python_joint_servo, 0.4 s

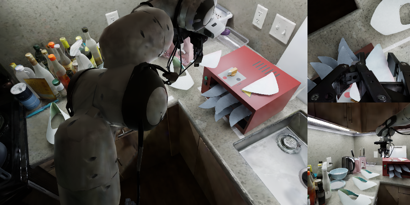R joints -3 33 -24 -75 16 107 61, 681 -244 261, 3 3 -100, 100 3 4, 40. Camera -11 -174 862, 60 13 -79, 8 -99 -10
arm.servo_j([-0.061, 0.583, -0.412, -1.313, 0.279, 1.875, 1.068])
arm.gripper.move(0.040)

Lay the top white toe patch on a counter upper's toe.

arm.servo_j([-0.014, 0.723, -0.393, -1.101, 0.270, 1.783, 1.243])
arm.gripper.move(0.001)
